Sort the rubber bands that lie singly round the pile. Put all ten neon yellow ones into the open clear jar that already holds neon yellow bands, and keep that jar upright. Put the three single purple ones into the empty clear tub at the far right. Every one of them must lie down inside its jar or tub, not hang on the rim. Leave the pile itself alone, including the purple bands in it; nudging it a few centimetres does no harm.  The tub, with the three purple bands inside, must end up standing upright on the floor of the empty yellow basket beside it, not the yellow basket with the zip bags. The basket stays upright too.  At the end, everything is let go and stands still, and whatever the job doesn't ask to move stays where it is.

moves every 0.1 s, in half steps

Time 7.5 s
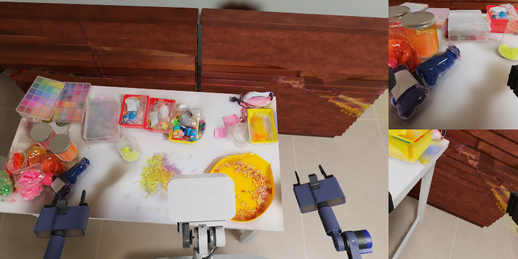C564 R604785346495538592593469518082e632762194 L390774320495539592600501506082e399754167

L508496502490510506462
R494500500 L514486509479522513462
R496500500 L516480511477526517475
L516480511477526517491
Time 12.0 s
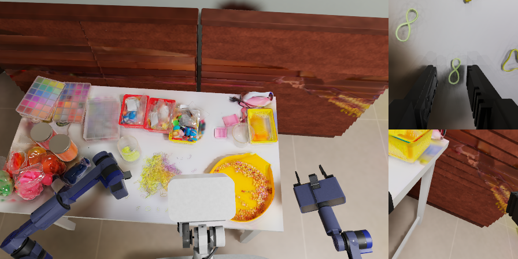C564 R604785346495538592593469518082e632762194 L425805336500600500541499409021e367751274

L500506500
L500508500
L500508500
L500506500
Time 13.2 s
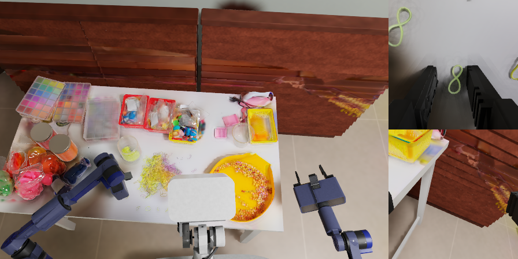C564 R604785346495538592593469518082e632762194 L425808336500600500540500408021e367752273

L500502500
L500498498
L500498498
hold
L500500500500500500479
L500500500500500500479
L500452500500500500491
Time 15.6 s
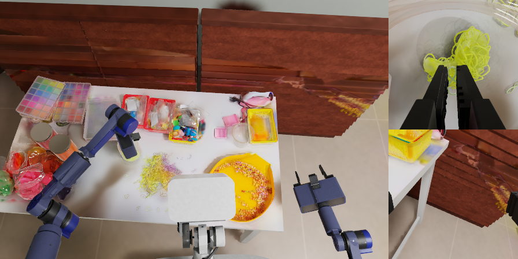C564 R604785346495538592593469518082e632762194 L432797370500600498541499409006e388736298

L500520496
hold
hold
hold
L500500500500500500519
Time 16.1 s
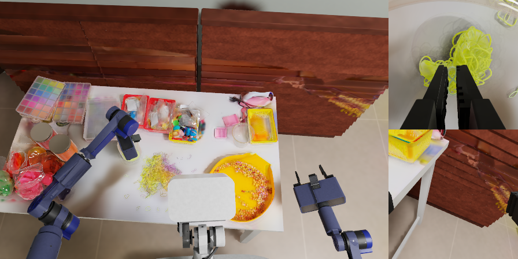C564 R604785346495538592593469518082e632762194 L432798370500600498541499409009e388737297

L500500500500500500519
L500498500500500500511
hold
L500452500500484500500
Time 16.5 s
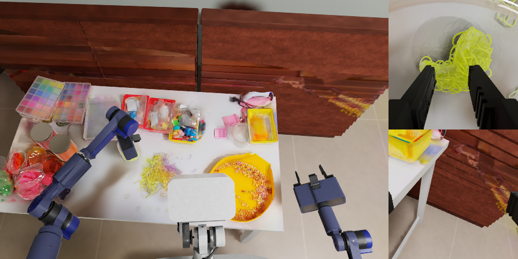C564 R604785346495538592593469518082e632762194 L432796370500600498543499410024e388737298

L500404500500468500500
L500408492502464500508
L499434480502464500508
L495442446500478500500
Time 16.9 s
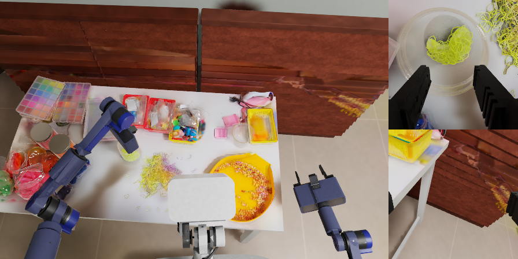C564 R604785346495538592593469518082e632762194 L432778367500600500564500423031e387735299

L492440416500492500500
L488442403
L490444403
L495468446
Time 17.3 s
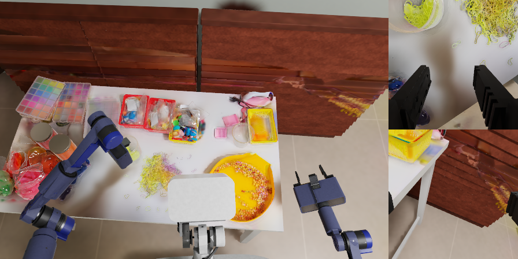C564 R604785346495538592593469518082e632762194 L430767350500600500566500425031e382739294

L497494486e486494499
Le488490503
hold
hold
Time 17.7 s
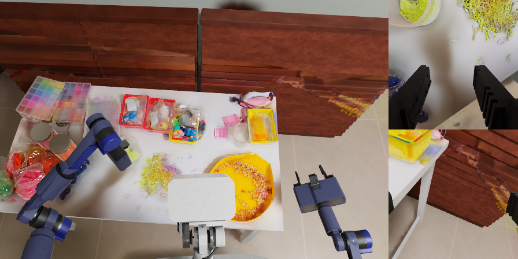C564 R604785346495538592593469518082e632762194 L430767348500600499566500425031e380740293

hold
L502520502e500510492
L506576506500498496500e501536468
L506636504502498492500e501564436
L500666494502500494500e502576418
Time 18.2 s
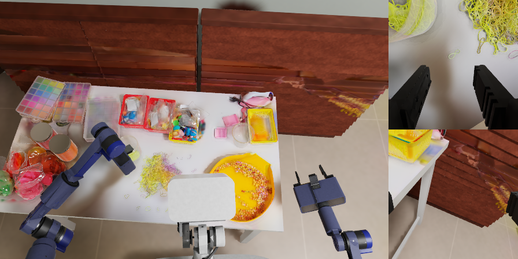C564 R604785346495538592593469518082e632762194 L431785349504600502566499425031e380747286

L495656486502500498500e504566420
L493606484e501544442
L496544490e499518474
L500510498
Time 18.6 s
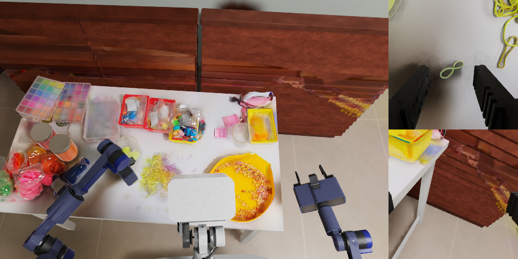C564 R604785346495538592593469518082e632762194 L430804346504600502566499425031e381755276

hold
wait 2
L500504500
L498506500
L498508500
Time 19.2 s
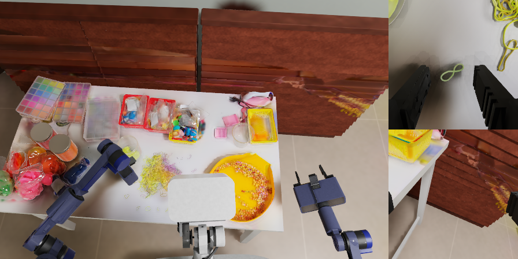C564 R604785346495538592593469518082e632762194 L430804347504600502566499425031e381755276

L498508500
L500506500
L500506500
L498508500
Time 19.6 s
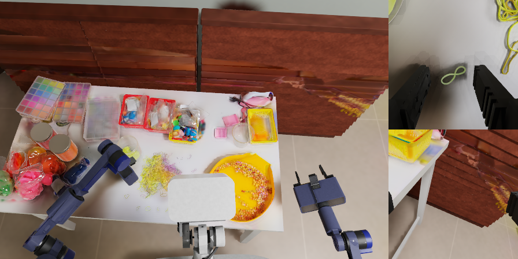C564 R604785346495538592593469518082e632762194 L430805347504600502566499425031e381755276

L498508500
L498508500
L500506500
L500506500
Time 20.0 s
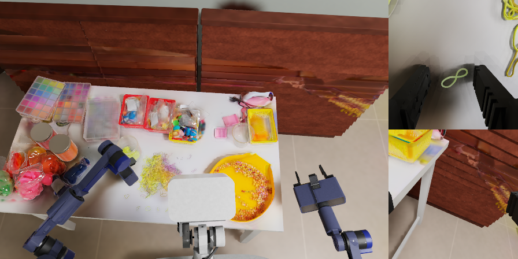C564 R604785346495538592593469518082e632762194 L430807347504600502566499425031e381756275

L500508500
L500508500
L500506500
L500504500
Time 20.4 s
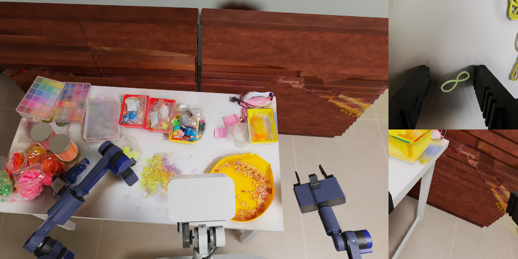C564 R604785346495538592593469518082e632762194 L430808347504600502566499425031e381756275

L500506500
L500506500
L500504498
L500500500
hold
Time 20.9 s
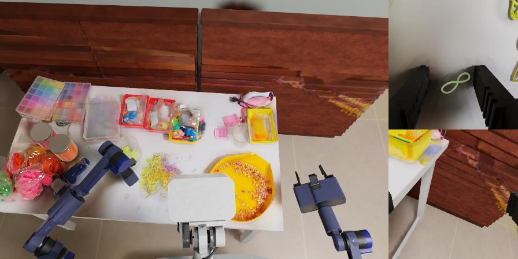C564 R604785346495538592593469518082e632762194 L430808347504600503566499425031e381756275

L500500498
L500498498
hold
L500500500500500500469
L500500500500500500469
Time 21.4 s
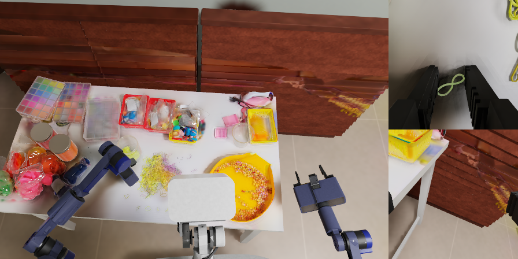C564 R604785346495538592593469518082e632762194 L430808347504600503566499425013e381756275

L500460500500500500481
L500420500500500500494
L500404504502500500494
L500406502500500500494
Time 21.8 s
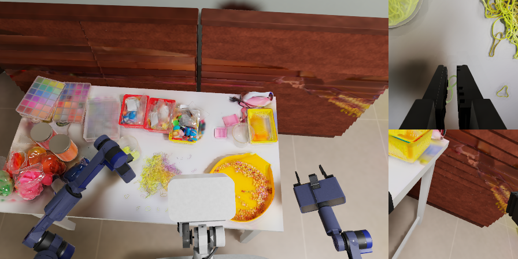C564 R604785346495538592593469518082e632762194 L429793347503600502566499425007e381753280

L503420526
L506432552
L507440570
L508444578
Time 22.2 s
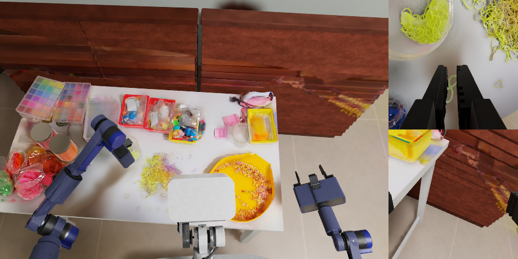C564 R604785346495538592593469518082e632762194 L430781356503600502566499425007e384745289

L508446580
L508446580
L506468548
L503488514
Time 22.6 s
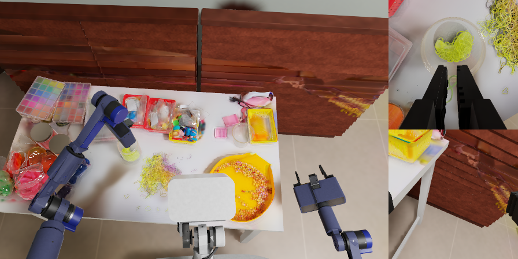C564 R604785346495538592593469518082e632762194 L431771371504600503567500425007e389735300

hold
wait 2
L502552504e505522484
L500652504e514560455
L498674492e515568445
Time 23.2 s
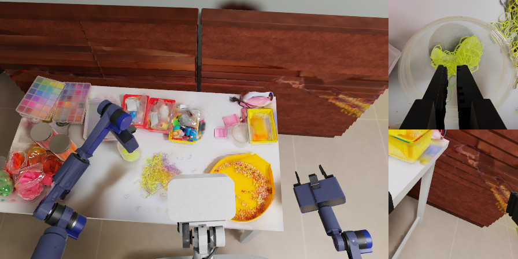C564 R604785346495538592593469518082e632762194 L432790371504600502566499425007e391740296

L499592488e507536468
L500520496
hold
hold
hold
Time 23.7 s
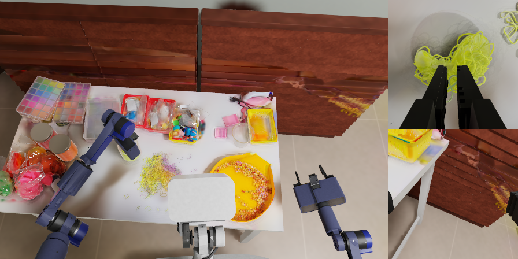C564 R604785346495538592593469518082e632762194 L431798369504600501566499425007e392744292

L500500500502500500518
L500500500502500500518
L500498500500500500511
hold
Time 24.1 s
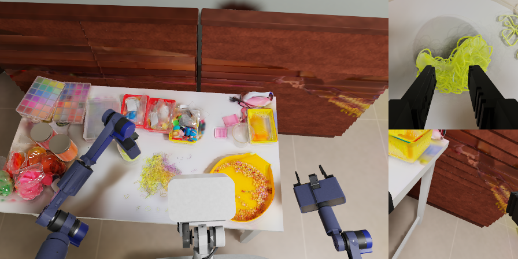C564 R604785346495538592593469518082e632762194 L432797370504600503566499425023e392744293

L500452500500488500500
L500404502500478500500
L500408494502488500500
L501432480
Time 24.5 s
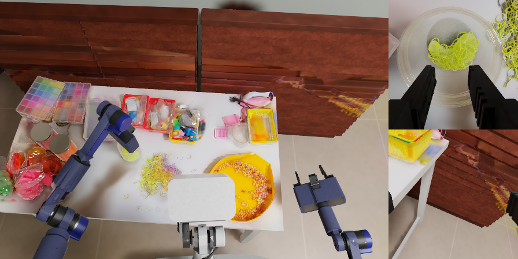C564 R604785346495538592593469518082e632762194 L432782369503600503573500432023e392741295

L499442444
L498442414
L499470444
L501494486
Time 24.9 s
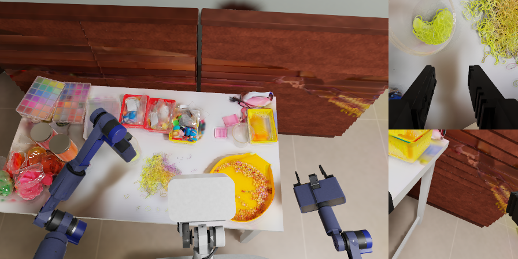C564 R604785346495538592593469518082e632762194 L432772357503600503573500431023e389744292

hold
hold
L497520488e489510487
L492570454500498504500e462534454
L490624405500496506500e434554417
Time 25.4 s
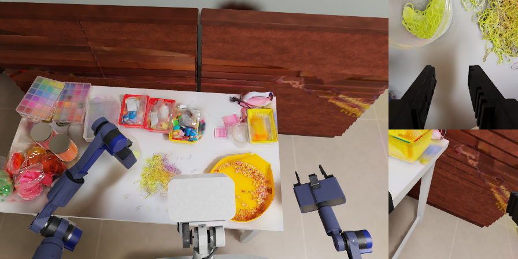C564 R604785346495538592593469518082e632762194 L431782351501600504574502433023e385748286

L494650364496500506500e421560392
L501638352492504504500e429546395
L503592388492504500500e451528426
L500538450e480510467
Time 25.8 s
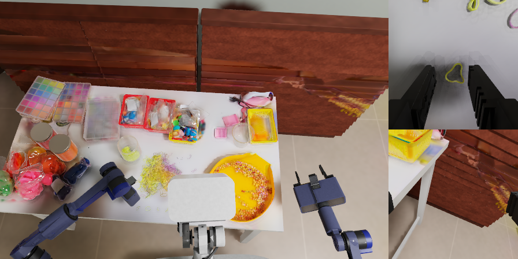C564 R604785346495538592593469518082e632762194 L431806326500600499573499431023e372757268

L498506490
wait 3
L500504500
L498508500
L498508500
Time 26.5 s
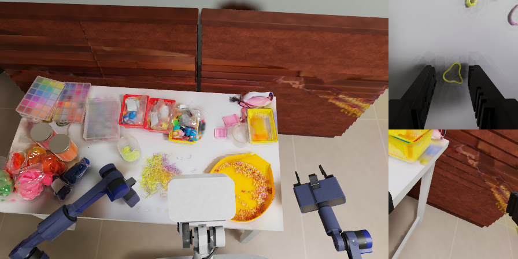C564 R604785346495538592593469518082e632762194 L431806326501600500573499431023e372757268

L498506500
L498508498
L500508498
L500506500
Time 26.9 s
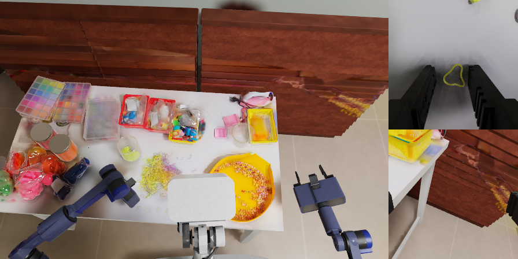C564 R604785346495538592593469518082e632762194 L431807326501600500573499432023e371757267

L500506500
L500506500
L500506500
L500504500
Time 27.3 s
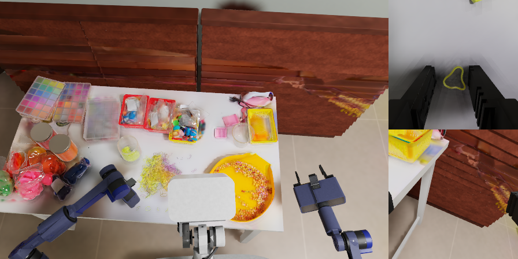C564 R604785346495538592593469518082e632762194 L431808326501600500573499431024e371757267

L500500500
hold
L500500500
L500498500
L500496498
hold
L500500500500500500476
L500500500500500500476
L500458502500500500488
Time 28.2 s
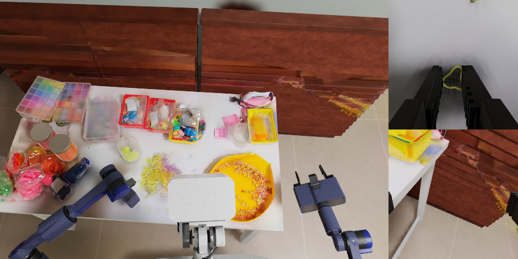C564 R604785346495538592593469518082e632762194 L431807326500600499573499432013e372757268

L500416504500500500487
L502420542500500500488
L505440574
L506444588
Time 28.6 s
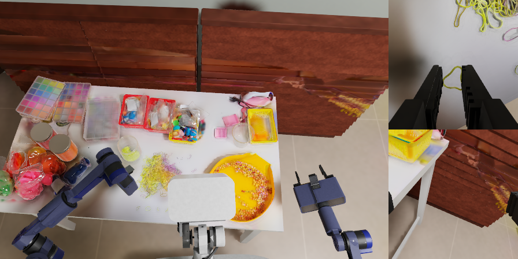C564 R604785346495538592593469518082e632762194 L431794333500600499573499432013e374752277

L506444588
L506444586
L506444586
L506444586
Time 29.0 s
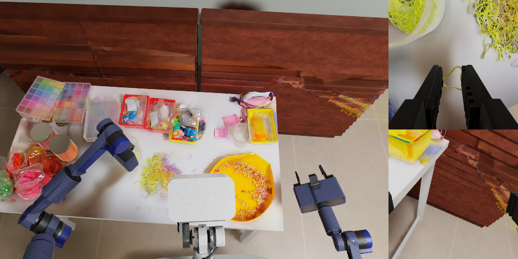C564 R604785346495538592593469518082e632762194 L432781354500600499573500432013e381741292

L506442586
L506442586
L506442586
L506466550
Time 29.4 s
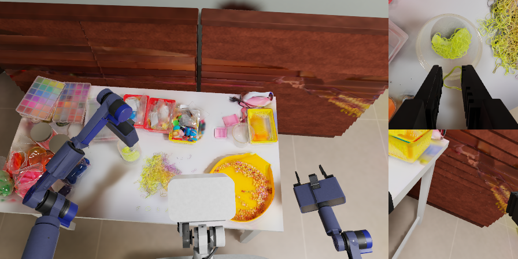C564 R604785346495538592593469518082e632762194 L432772370500600499573499432013e387729303

L503488514
hold
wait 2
L502534502e500514492
L504608504e505540474
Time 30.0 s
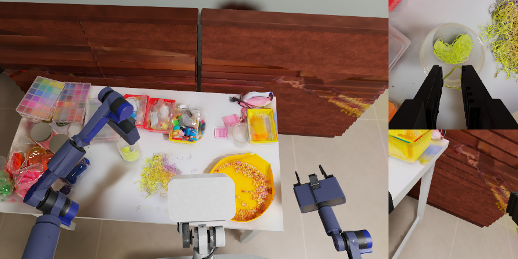C564 R604785346495538592593469518082e632762194 L433772372500600500573499432013e388728304

L500664498e508558462
L496638492e506548466
L498562494e503522484
L500512498
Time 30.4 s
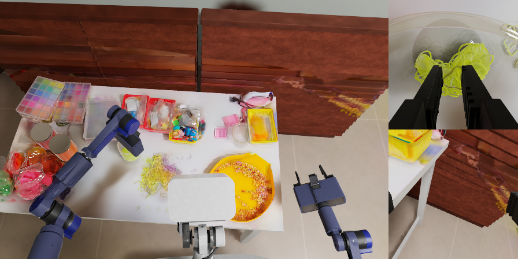C564 R604785346495538592593469518082e632762194 L433798371500600499573499432013e389737298

hold
hold
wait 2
L500500500500500500514
L500500502500500500509
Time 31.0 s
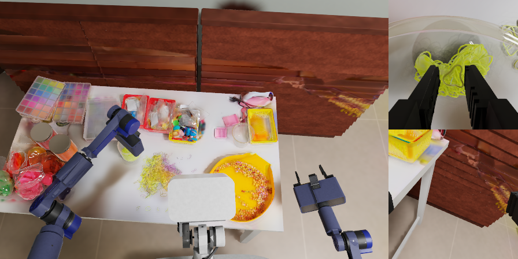C564 R604785346495538592593469518082e632762194 L433797371500600499573499432021e389737298

L500500502
L500498500
L500450500
L500404500
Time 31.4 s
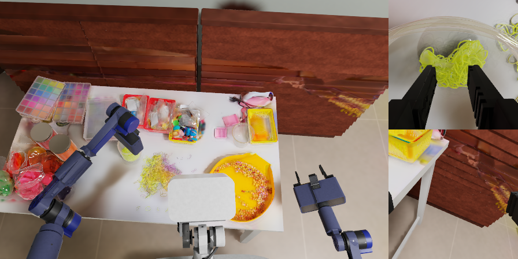C564 R604785346495538592593469518082e632762194 L433791371500600499573499432022e389735299

L502410492
L503434480
L508442446
L516440417
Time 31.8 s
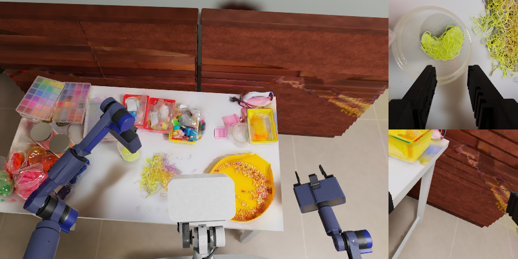C564 R604785346495538592593469518082e632762194 L435775363500600500573500432022e386733300

L508468446
L501494488
hold
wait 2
L500508494502498502500e494502496
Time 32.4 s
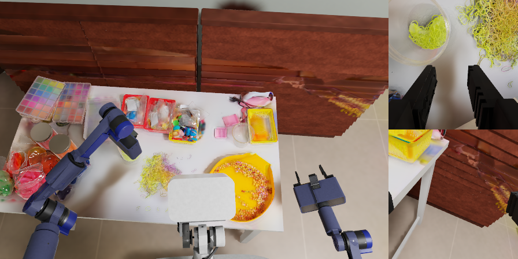C564 R604785346495538592593469518082e632762194 L436772359500600500573500432022e384735298

L505528480508498504500e477510485
L512554457510498504500e457516472
L518582425510498504500e442520461
L523600389e434520453
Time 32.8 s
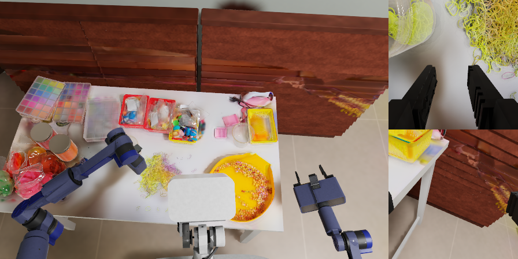C564 R604785346495538592593469518082e632762194 L438782350497600507575507434022e377738294

L525608357496504498500e434520449
L519602343490504496500e440516451
L513582354488502495500e452510460
L505550402490502498500e471506475
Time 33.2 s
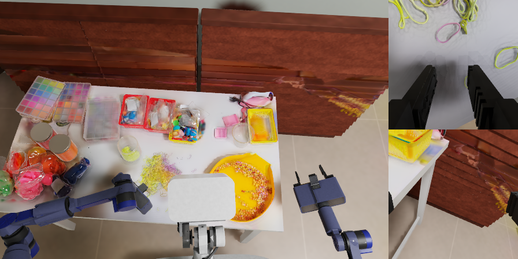C564 R604785346495538592593469518082e632762194 L443804317500600501573501432022e365741284

L500518462e490502490
L500502494
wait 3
L500504500
L500508500
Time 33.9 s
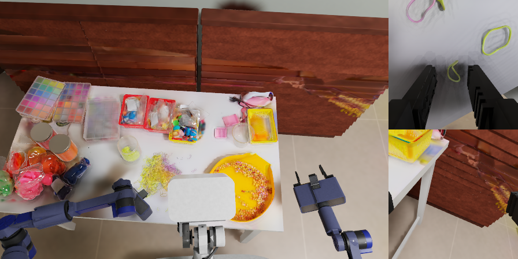C564 R604785346495538592593469518082e632762194 L443806315500600500573500432022e364742282

L500508498
L500506498
L500508500
L500508500
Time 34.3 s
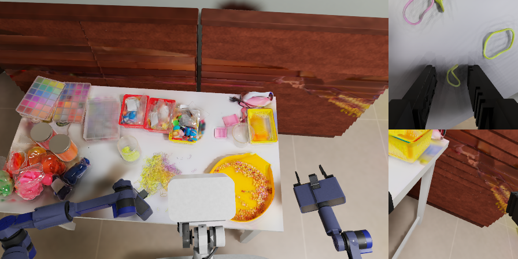C564 R604785346495538592593469518082e632762194 L444807314500600500573500432022e364742282

L500508500
L500506500
L500504500
L500504500
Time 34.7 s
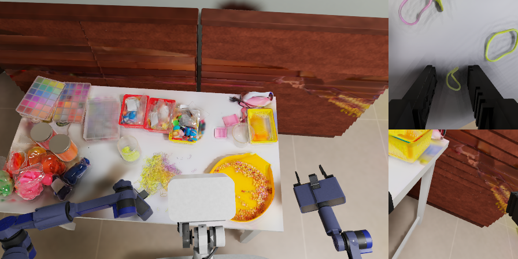C564 R604785346495538592593469518082e632762194 L444808315500600500573500432022e364742282

L500506500
L500506500
L500500500
L500500500
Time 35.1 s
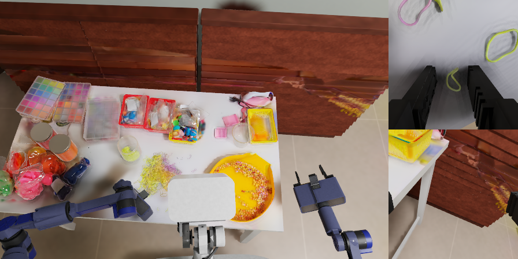C564 R604785346495538592593469518082e632762194 L444808315500600500573500432022e364742282

L500500500
L500498500
L498498498
L498496498
hold
L500500500500500500478
L500500500500500500478
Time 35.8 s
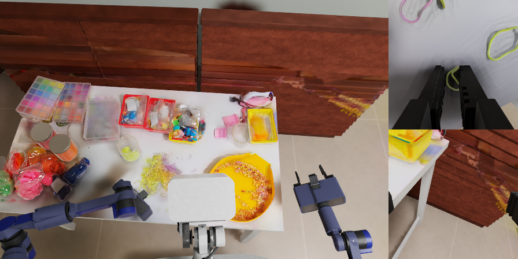C564 R604785346495538592593469518082e632762194 L443808314500600500573500432010e363742282

L497454512500500500490
L495408524500500500492
L497436520502500500492
L502482506500500500492
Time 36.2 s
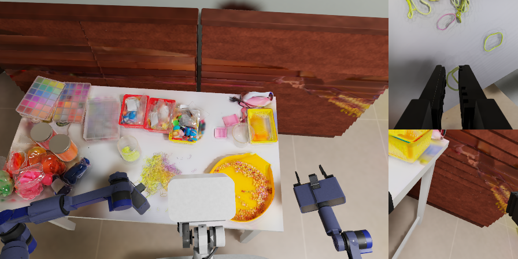C564 R604785346495538592593469518082e632762194 L442796318500600501573500432009e363738286

hold
hold
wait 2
L497498512e500494506
L490492544498502504492e505474526
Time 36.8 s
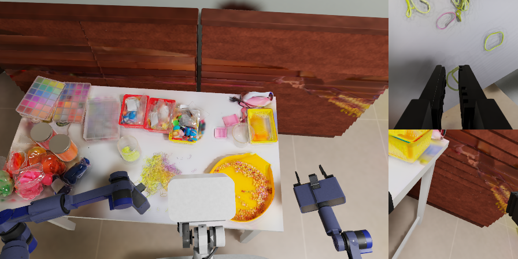C564 R604785346495538592593469518082e632762194 L442797319499600499573500432009e364736288

L482480585498504506492e512448551
L476460621498504506492e517422567
L473438643e521404575
L473416653e523392571
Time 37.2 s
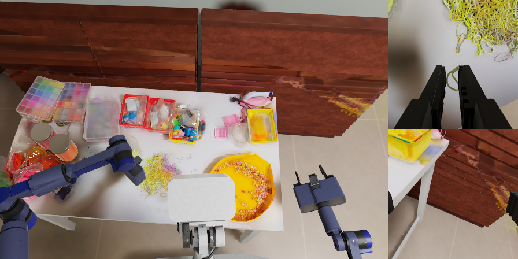C564 R604785346495538592593469518082e632762194 L437790341496600497571501430009e366723299

L473400649502496498492e525388563
L478394631504494494492e522396549
L485406603506496494492e516416533
L493438562504498496492e511446519
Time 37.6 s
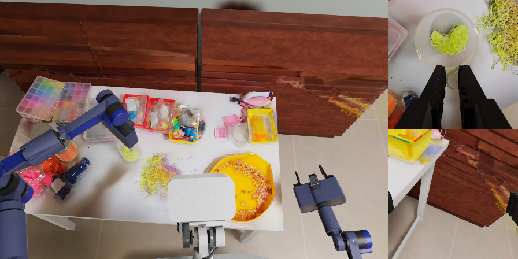C564 R604785346495538592593469518082e632762194 L432770368499600499573500432009e371702309

L499474524e504478506
L500494504
hold
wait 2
L502562506e506534494
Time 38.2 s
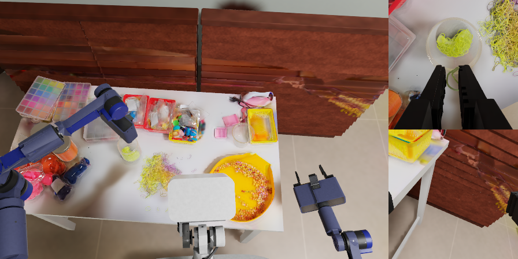C564 R604785346495538592593469518082e632762194 L432768372500600500573500432009e372701310

L502680506e523598479
L500708490e525612471
L501612482e513560481
L502524494
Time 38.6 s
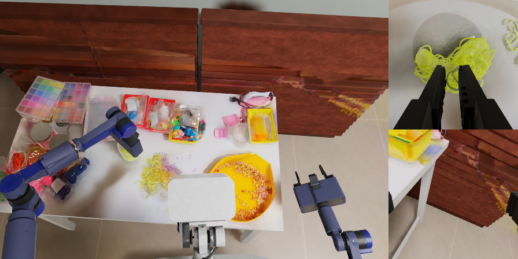C564 R604785346495538592593469518082e632762194 L432797370499600499573500432009e375716306

hold
hold
hold
L500500500500500500516
L500500500500500500516
